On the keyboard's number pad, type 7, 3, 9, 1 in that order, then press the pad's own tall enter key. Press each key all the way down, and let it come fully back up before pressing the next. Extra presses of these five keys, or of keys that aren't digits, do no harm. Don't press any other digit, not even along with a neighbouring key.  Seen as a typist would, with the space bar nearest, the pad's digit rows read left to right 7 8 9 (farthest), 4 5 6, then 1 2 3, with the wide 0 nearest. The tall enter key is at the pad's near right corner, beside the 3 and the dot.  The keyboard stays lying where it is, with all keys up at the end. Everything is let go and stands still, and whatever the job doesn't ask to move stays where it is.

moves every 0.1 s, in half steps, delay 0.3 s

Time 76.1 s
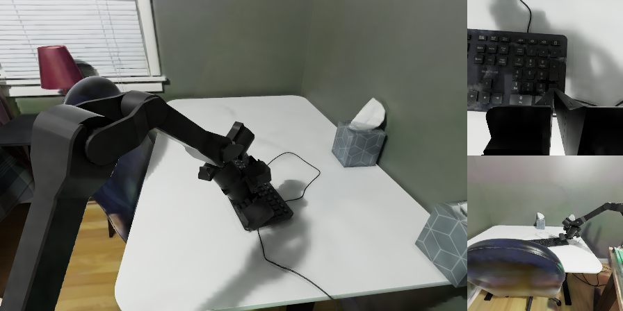C531 R516612372549585521541499409009

R460430483500500500538
R456444482500500500526
R464468484500500500505
R475482490
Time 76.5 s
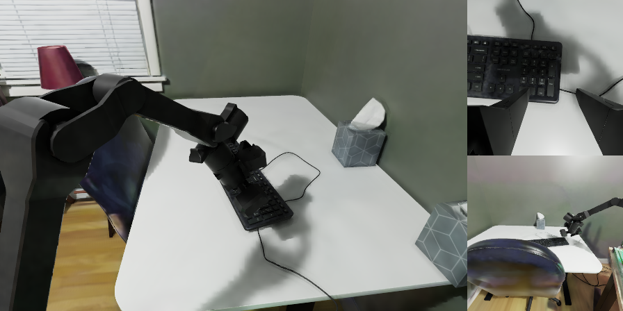C531 R511598370549585521541499409081

R489494494
R496498497
hold
hold
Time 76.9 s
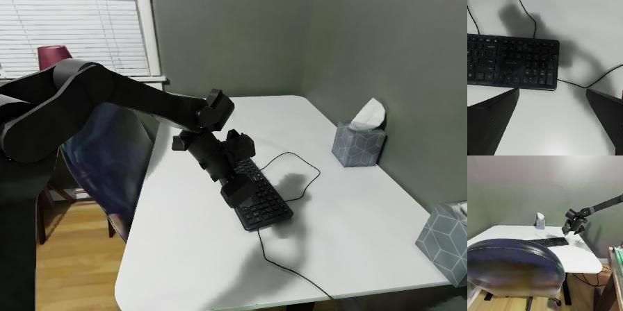C531 R505593368549585521541499409086

hold
hold
hold
hold
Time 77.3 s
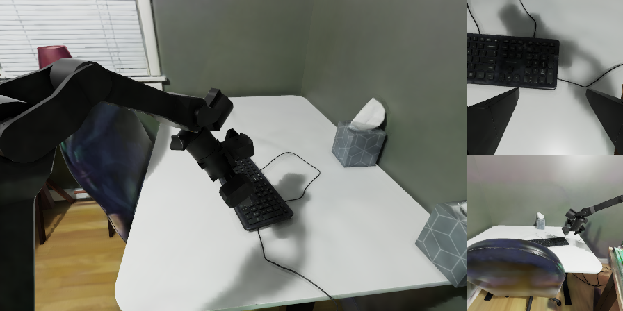C531 R505593368549585521541499409086

hold
hold
hold
hold
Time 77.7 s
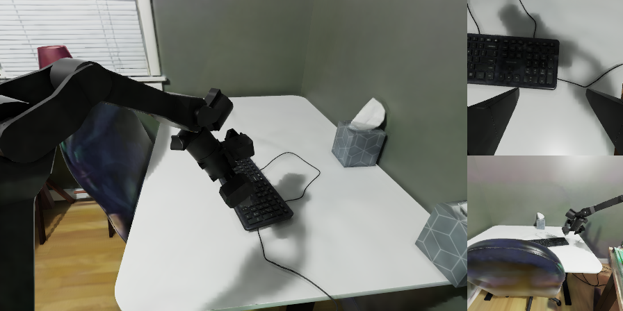C531 R505593368549585521541499409086

hold
hold
hold
hold
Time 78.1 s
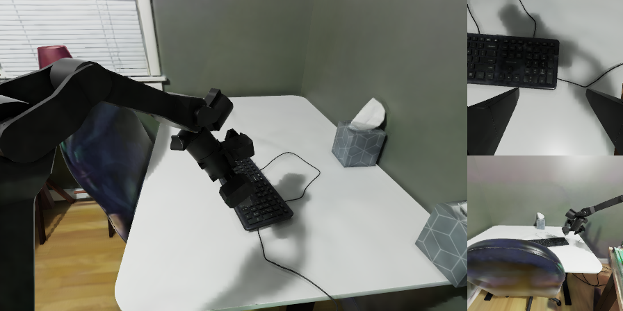C531 R505594368549585521541499409086

done
